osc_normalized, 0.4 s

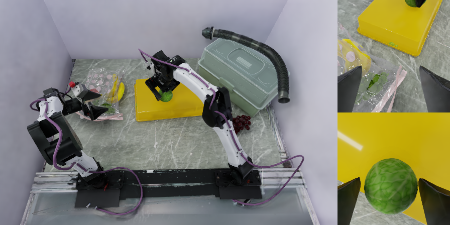R 401 19 106, 26 25 -93, 66 -75 -2, 87. L 311 302 170, 51 -84 -19, -85 -52 2, 87. Camera -206 22 942, 51 -2 -86, -2 -100 1

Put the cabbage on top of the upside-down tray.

[-0.003, -0.003, 0.014, 0.005, -0.007, 0.000, -1.00, 0.000, 0.000, 0.000, 0.000, 0.000, 0.000, -1.00]
